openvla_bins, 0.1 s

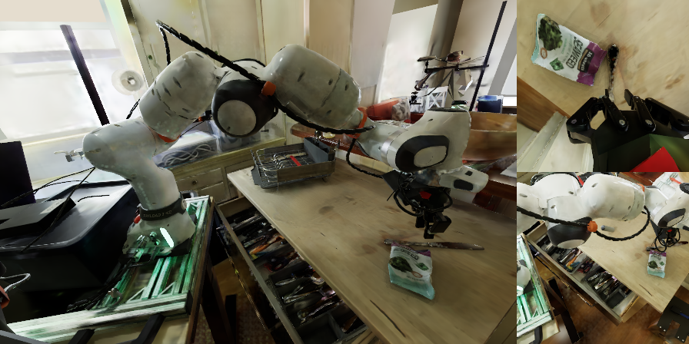R 484 168 571, 19 89 40, 19 -44 88, 38. Camera 500, -11 -90 -43

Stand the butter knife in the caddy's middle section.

129 129 128 128 128 128 115
